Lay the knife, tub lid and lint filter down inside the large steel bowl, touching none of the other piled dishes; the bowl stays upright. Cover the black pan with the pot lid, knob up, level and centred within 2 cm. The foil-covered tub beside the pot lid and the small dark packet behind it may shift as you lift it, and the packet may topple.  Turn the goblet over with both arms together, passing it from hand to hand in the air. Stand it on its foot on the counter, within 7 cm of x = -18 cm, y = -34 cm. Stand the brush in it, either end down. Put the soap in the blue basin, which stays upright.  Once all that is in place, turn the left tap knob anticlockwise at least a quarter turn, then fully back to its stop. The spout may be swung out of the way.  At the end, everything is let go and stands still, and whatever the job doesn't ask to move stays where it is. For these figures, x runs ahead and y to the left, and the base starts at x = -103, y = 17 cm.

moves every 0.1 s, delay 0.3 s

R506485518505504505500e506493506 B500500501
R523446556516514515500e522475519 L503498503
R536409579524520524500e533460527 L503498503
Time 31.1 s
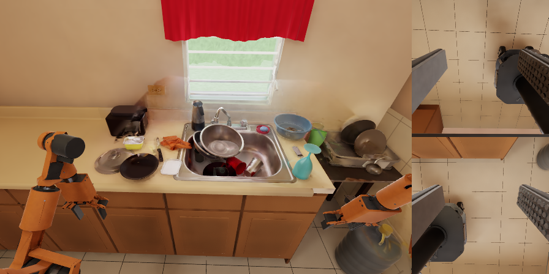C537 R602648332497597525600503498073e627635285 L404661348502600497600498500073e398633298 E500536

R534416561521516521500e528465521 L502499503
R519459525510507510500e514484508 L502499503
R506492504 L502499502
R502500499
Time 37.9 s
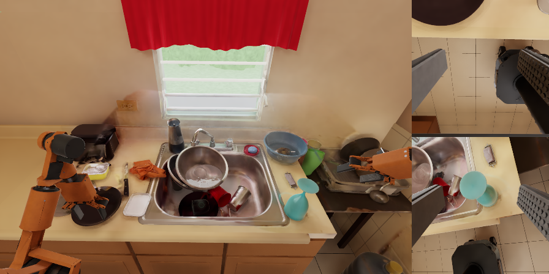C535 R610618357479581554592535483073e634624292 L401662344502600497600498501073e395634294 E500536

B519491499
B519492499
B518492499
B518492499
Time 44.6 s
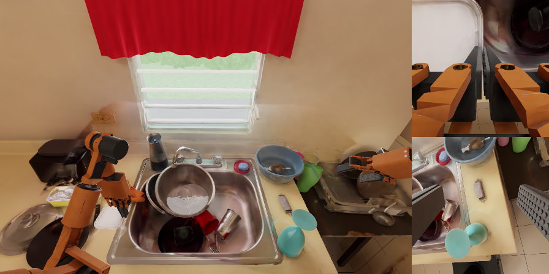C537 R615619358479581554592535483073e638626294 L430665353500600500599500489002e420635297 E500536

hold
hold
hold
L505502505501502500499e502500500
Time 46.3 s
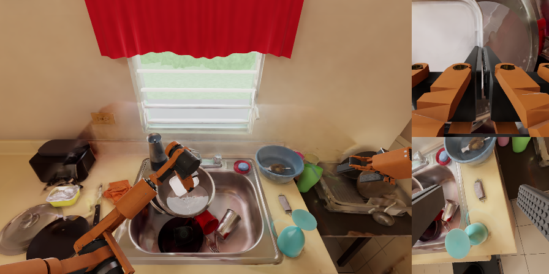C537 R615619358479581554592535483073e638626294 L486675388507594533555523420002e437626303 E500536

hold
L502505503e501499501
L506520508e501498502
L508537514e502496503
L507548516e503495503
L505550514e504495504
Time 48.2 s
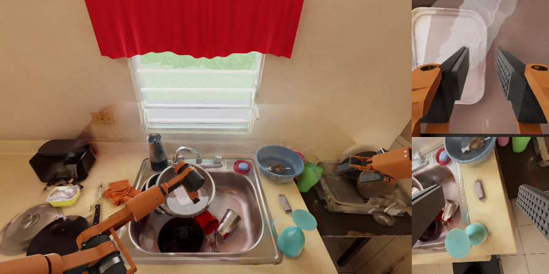C537 R615619358479581554592535483073e638626294 L489701396507594533555524420028e438624305 E500536

L495462486
L493454480
L491452476e475500508
L489454474e473496511
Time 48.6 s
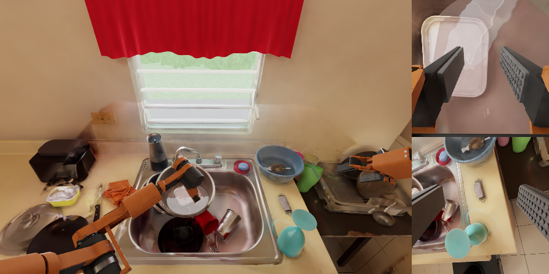C537 R615619358479581554592535483073e638626294 L488693394507594534555525420041e434624307 E500536

L487454473
L489453472
L494474483
L499495495e494496505
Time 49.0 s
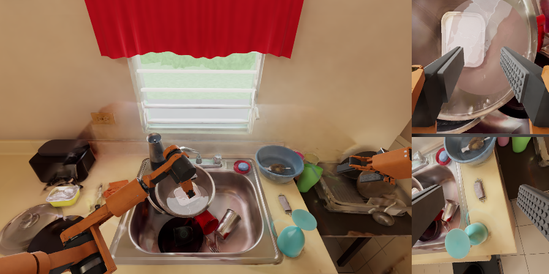C537 R615619358479581554592535483073e638626294 L484673384507594533555524420041e426625308 E500536

L501502499e494496504
hold
hold
L501501498
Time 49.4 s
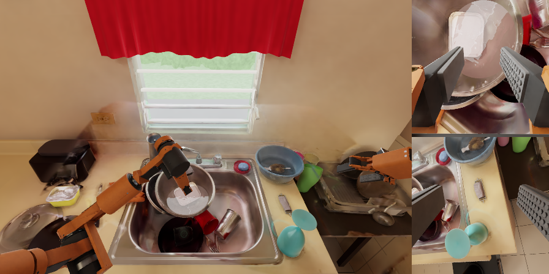C537 R615619358479581554592535483073e638626294 L482662379507594534555525420041e424623309 E500536

hold
hold
hold
hold
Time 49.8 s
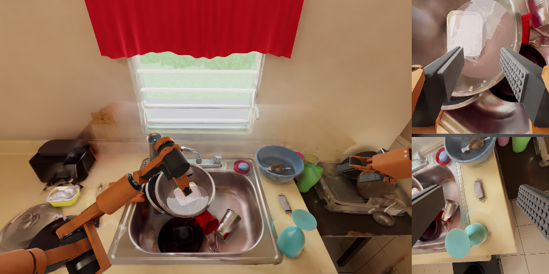C537 R615619358479581554592535483073e638626294 L482663378507594533555524420041e423623310 E500536

L489504502498496500500e495501500
L459513505494484498500e483505499
L422522506490470496500e467509495
L392528503487459495500e455511492
L375528495485451495500e448511489
L369523485485448495500e446508486
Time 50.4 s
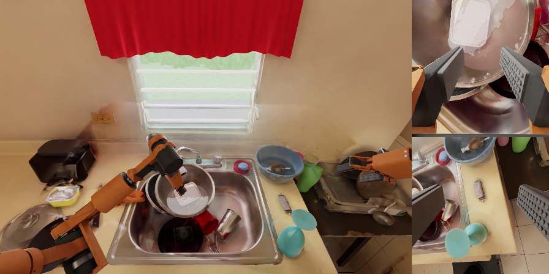C536 R613616360480581554592535482073e636622295 L474662382506595530563520425041e419620312 E500536

L377516478488450496500e448506484
L393509475491455497500e453504484
L418503476493465497500e464501486
L451500484496480498500e478500491
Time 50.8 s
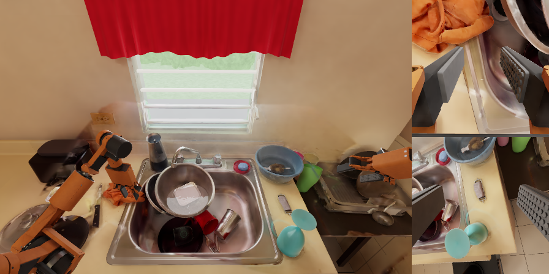C536 R613616360480581554592535482073e636622295 L418673379498599510599503490041e396624307 E500536

L482500494499493500500e492500497
L497501499
hold
hold
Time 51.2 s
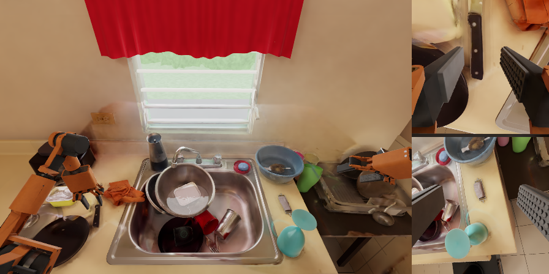C536 R613616360480581554592535482073e636622295 L389674371500600501595500533041e383625302 E500536

hold
L498514502e504504498
L494540506e511511492
L494547504e512512491
L497525500e507507495
L500506500
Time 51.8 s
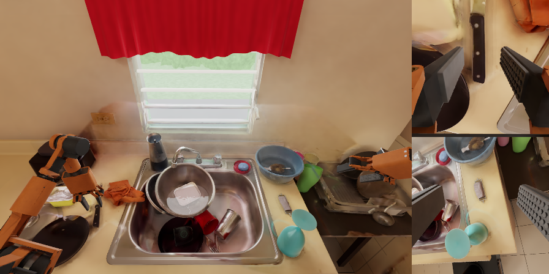C536 R613616360480581554592535482073e636622295 L388676372499600501595500533041e383626302 E500536

hold
hold
hold
L500500500500500500460
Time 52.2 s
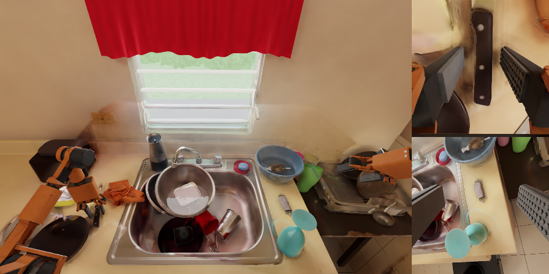C536 R613616360480581554592535482073e636622295 L387689372499600500594501533041e386630299 E500536

L500500500499500500460
L500500500500500500471
L500500500500500500478
L500489500500500500478
L500478500500500500478
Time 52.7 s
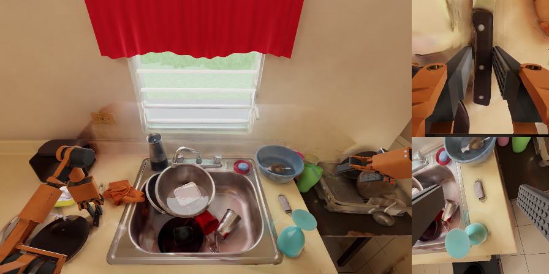C536 R613616360480581554592535482073e636622295 L387689372499600500594501533023e386630299 E500536

L501465499
L501457497
L504456490
L507458483
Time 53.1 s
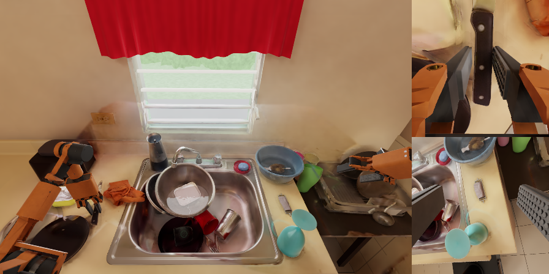C536 R613616360480581554592535482073e636622295 L387683371499600499594501533023e386628300 E500536

L508462477
L510464474
L506480484
L502495496
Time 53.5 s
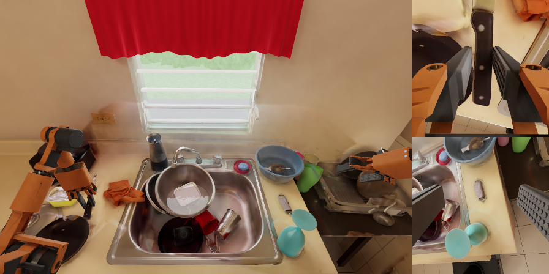C536 R613616360480581554592535482073e636622295 L389665366499600500594501533023e387625303 E500536

hold
hold
L512504505500501499490e506500502
L546512517499504498490e523498509
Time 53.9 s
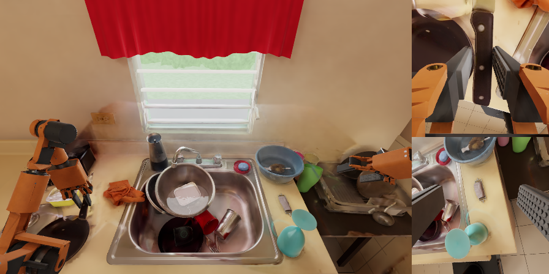C536 R613616360480581554592535482073e636622295 L391657361499600500594501533023e390625305 E500536

L588519528499507498490e546493516
L623520531500510499490e564488520
L643516526502512500490e574481519
L645508517504513501490e576475515
L631500508506512502490e570473510
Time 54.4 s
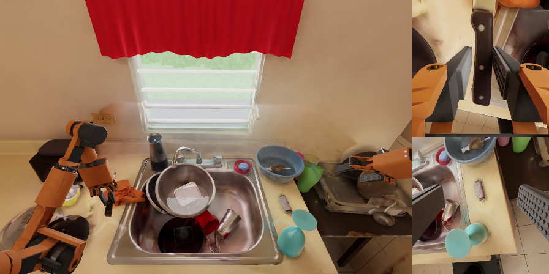C537 R615619358479581554592535483073e638626294 L411666365501600498596499529023e400628305 E500536

L604496502507509502490e556475504
L563495500506506501490e534485501
L524497499502503500490e513494500
L504499500
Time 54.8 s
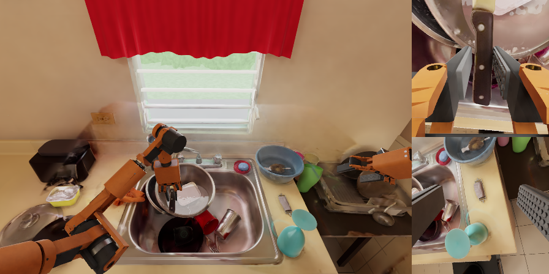C536 R614616360480581554592535482073e636622295 L473667375500600505599500511023e430615314 E500536

hold
hold
hold
hold
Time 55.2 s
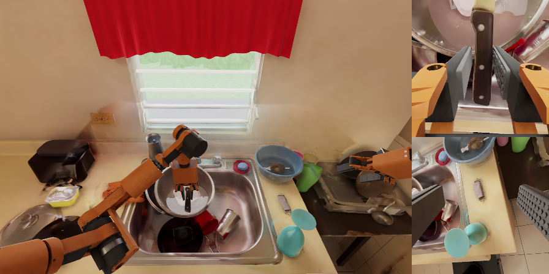C536 R613616360480581554592535482073e636622295 L483666375500600508600500507023e437611314 E500536

L499506504502497501490e500502499
L497519513506490503490e499504498
L494533524511483505490e498506497
L491541531514480505490e498508496
L490541532515482504490e499508496
L491534526513486503490e499507496
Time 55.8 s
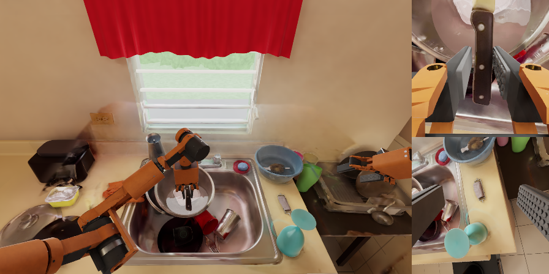C536 R613616360480581554592535482073e636622295 L483670380496599515598502518023e437612314 E500536

L494522516509492502490e499504498
L498509506504498501490e499502499
L499502501
hold
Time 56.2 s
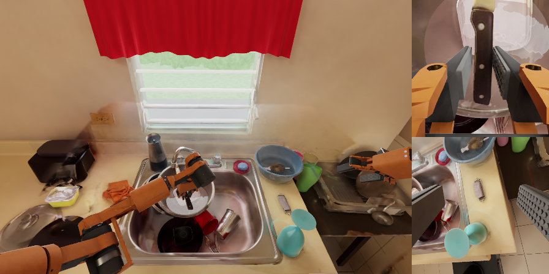C536 R613616360480581554592535482073e636622295 L479686391485594530591501542023e436615312 E500536

hold
hold
L500500500500500500536
L500500500500500500536
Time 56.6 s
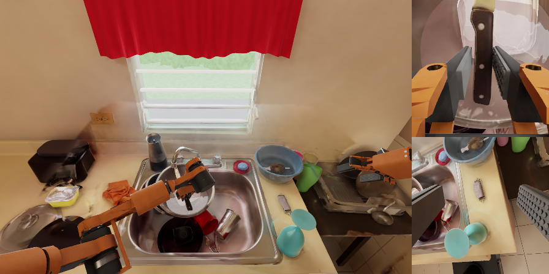C536 R613616360480581554592535482073e636622295 L478688392484593532590501543023e436616312 E500536

L501489497500500500533
L503478493500500500514
L502465488
L501457485e492493508
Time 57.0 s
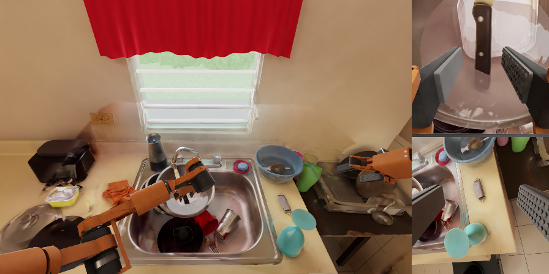C536 R613616360480581554592535482073e636622295 L478688392484593532590501543044e436616312 E500536

L497455484e490491510
L493454484
L493454483
L493454483
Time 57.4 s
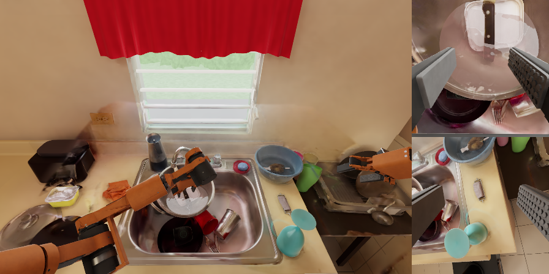C536 R613616360480581554592535482073e636622295 L480674387484593532590500543057e434614313 E500536

L496474490
L499494498
hold
hold
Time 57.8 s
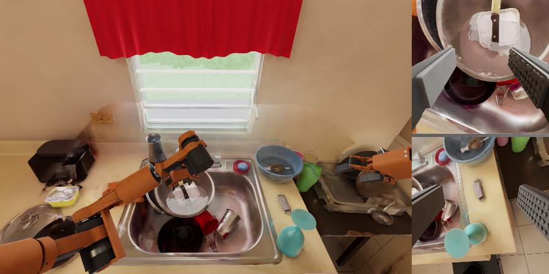C536 R613616360480581554592535482073e636622295 L477652380484593533591500542057e432611316 E500536

hold
L495502501499499500500e498500500
L479508504497498501500e490503501
L457516508494497501500e479507501
L436523510491496501500e468510500
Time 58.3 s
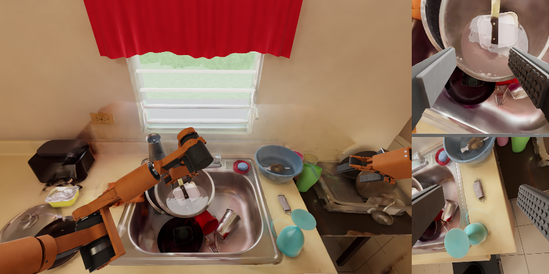C536 R613616360480581554592535482073e636622295 L476651380484593533590500543057e431610317 E500536

L418527509489494501500e459511499
L403528506488493500500e452510498
L391526502488492498500e446510494
L383523496488491497500e442508491
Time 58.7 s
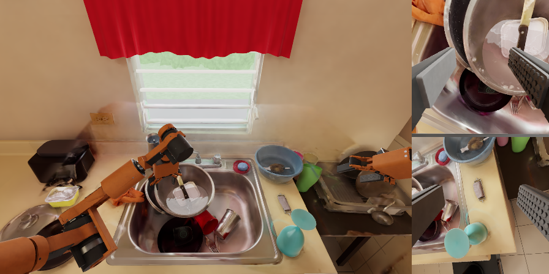C536 R614616360480581554592535482073e636622295 L456658384482596523589506546057e421613317 E500536

L379518489490491496500e440506488
L378512482492491495500e439504484
L381505477495491494500e441501481
L388499473498492494500e445498479
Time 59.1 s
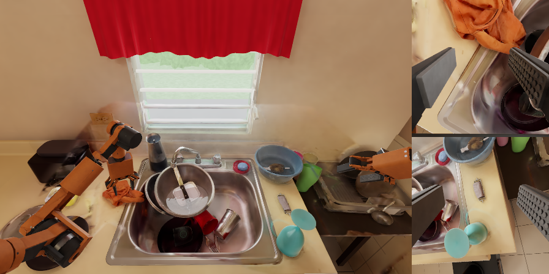C536 R614616360480581554592535482073e636622295 L410668384484599504584512553057e399617314 E500536

L397494470500493494500e449496479
L410490470501494494500e455493480
L423487472502494495500e462492482
L439487476503495497500e470493484
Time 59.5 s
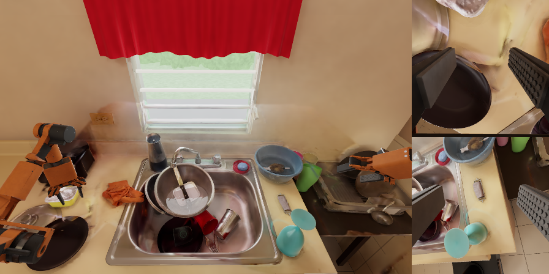C536 R613616360480581554592535482073e636622295 L362670374492600497579508561057e375617306 E500536

L456489482503497498500e479495487
L474494489e488497493
L490498496e496499497
hold
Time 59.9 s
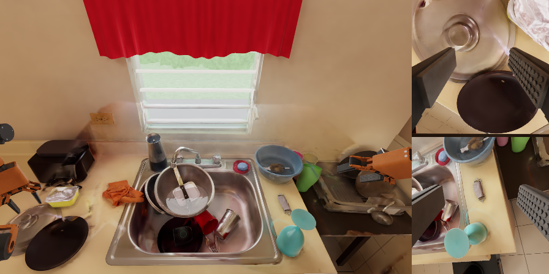C536 R613616360480581554592535482073e636622295 L332665363499600499575501566057e361614299 E500536

hold
hold
hold
L497517501e504506498
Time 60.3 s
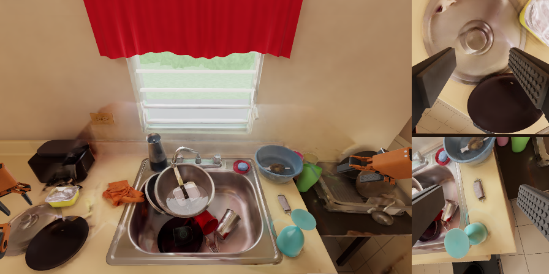C536 R613616360480581554592535482073e636622295 L328664361499600500574500567057e359614298 E500536

L491550501e510515494
L491558498e512517493
L496531497e507510496
L499506499
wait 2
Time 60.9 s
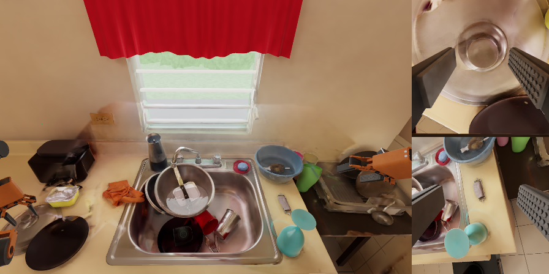C536 R613616360480581554592535482073e636622295 L325681359500600499574501567057e362618296 E500536

hold
L499499503500500500460
L497497506500500500460
L498497505501500500460
L499499502501500500469
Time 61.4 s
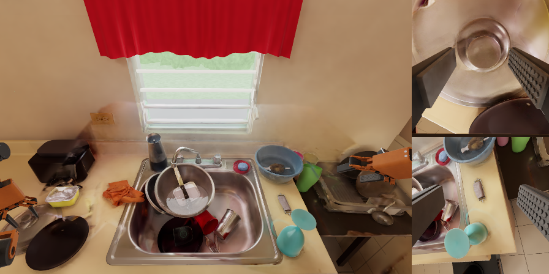C536 R613616360480581554592535482073e636622295 L325682360500600499574501567052e362618296 E500536

L500501500500500500470
L500500500500500500470
L496499499
L491499498
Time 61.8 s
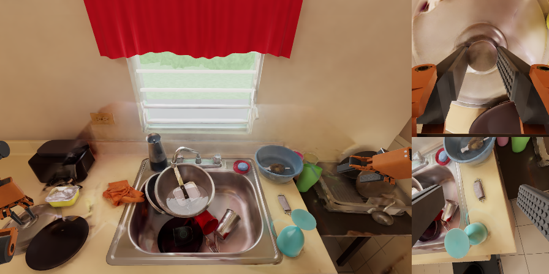C536 R613616360480581554592535482073e636622295 L324681361500600499574500567031e362617297 E500536

L488498497
L487497497
L486497497
L491498498
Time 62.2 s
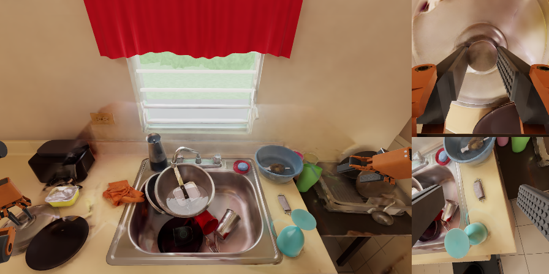C536 R613616360480581554592535482073e636622295 L323681360500600499574501567031e361616297 E500536

L489494497
L484490495
L485476496
L490465498
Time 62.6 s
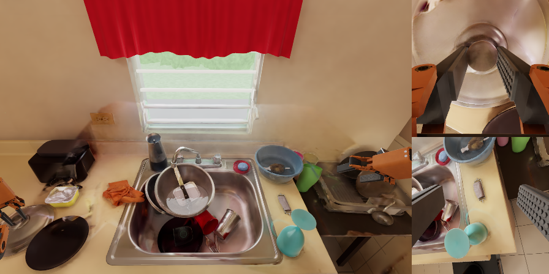C536 R613616360480581554592535482073e636622295 L317680359500600499574500567031e357614296 E500536

L498456500
L505452502
L505471502
L501492501
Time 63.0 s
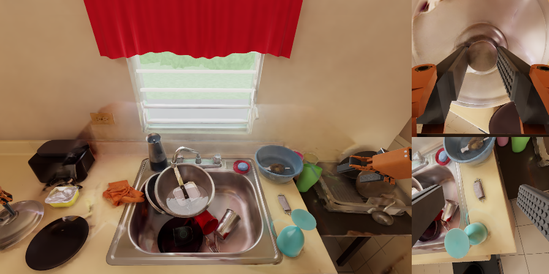C536 R613616360480581554592535482073e636622295 L312671358500600500574500567031e354609297 E500536

hold
hold
hold
hold
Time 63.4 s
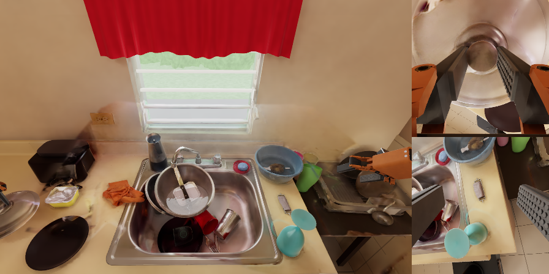C536 R613616360480581554592535482073e636622295 L314657359500600501575499567031e353605300 E500536

hold
L504500501499501500490e503502502
L516500502499505501490e512509504
L531500502499510503490e525519506
L546500500499513503490e537527507
